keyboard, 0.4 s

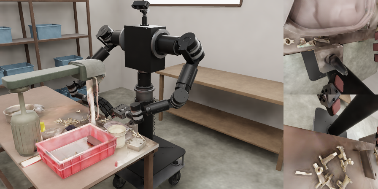R -338 870 2013, 94 15 32, 21 49 -84, 117, tips -38 84 167, 64 209 226, 62 236 200, 60 254 168. L -97 859 1797, 47 16 87, 77 -55 -32, 117, tips -32 -92 165, 51 -216 211, 45 -242 185, 44 -261 153. Base. Camera 924, 0 34 94, 100 0 0

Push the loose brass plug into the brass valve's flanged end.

R> d1 f1 L> f5 k1 j2
